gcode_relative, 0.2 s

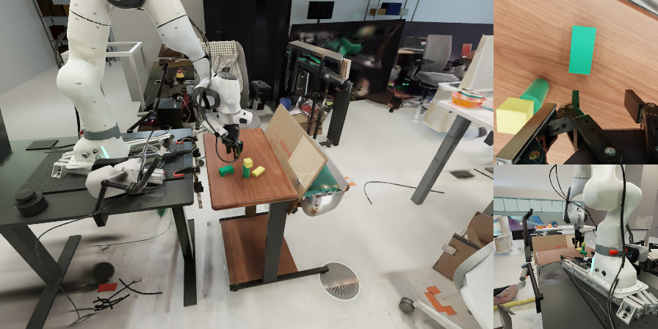R 514 -50 70, 3 1 -100, -46 89 0, 57. Camera 433 -955 668, 13 80 -58, 99 -15 1

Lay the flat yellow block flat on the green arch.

G91 G1 X24.8 Y5.8 Z7.2 A0.2 B0.2 C2.9 S57.6
